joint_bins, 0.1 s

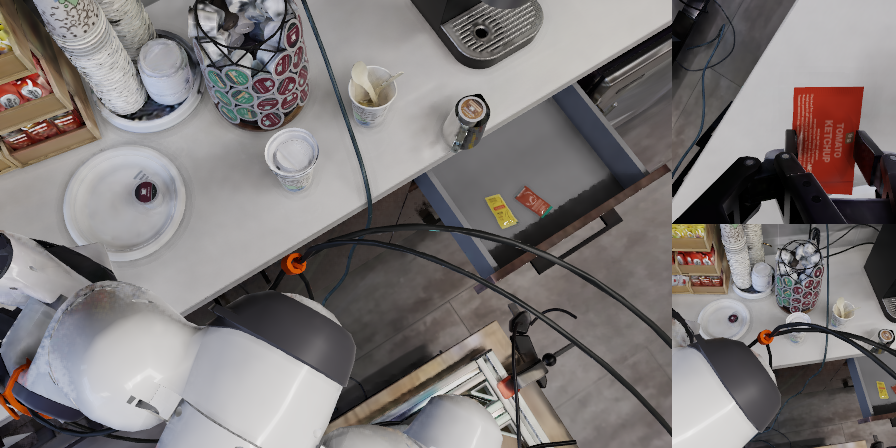R joints 31 22 1 -122 -1 144 88, 483 309 72, -1 0 -100, 82 58 -1, 46. Camera 163 25 1086, 23 -13 -96, -49 -87 0

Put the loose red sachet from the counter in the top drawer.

126 124 127 122 128 130 125 17
